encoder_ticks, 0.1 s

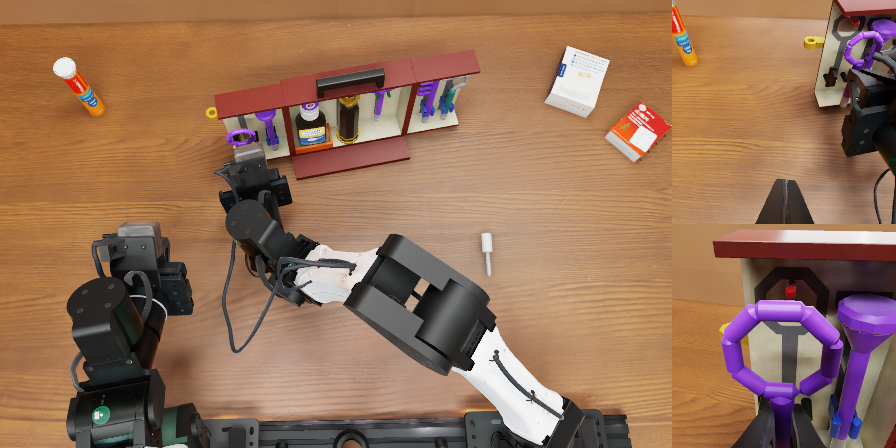R joints 56 137 78 46 42 7, 428 168 109, 96 22 -15, 23 -97 2, 10. L joints 9 29 24 -24 9 2, 251 261 197, 87 -1 -49, 0 -100 2, 0. Camera 31 36 919, 32 -1 -95, -3 -100 0
2680,3606,2934,2571,2526,2128,10,2154,2374,2321,1771,2146,2075,0

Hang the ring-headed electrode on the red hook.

2677,3608,2936,2576,2522,2126,0,2154,2374,2321,1771,2146,2075,0
